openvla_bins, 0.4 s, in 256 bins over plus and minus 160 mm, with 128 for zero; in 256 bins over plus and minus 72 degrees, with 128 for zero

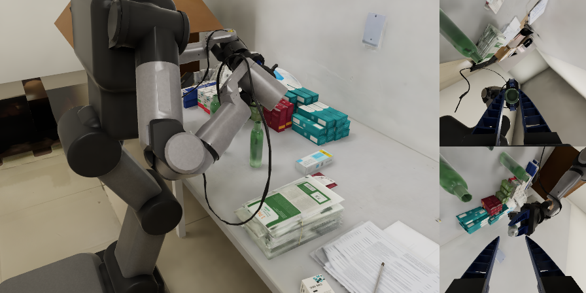R 124 -197 1097, 10 -17 98, -65 -75 -6, 57. L 127 -208 1150, 35 61 -71, 75 -64 -18, 28. Camera 708, 0 -85 -53

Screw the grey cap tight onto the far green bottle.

131 124 152 128 128 128 140 128 128 128 128 128 128 0
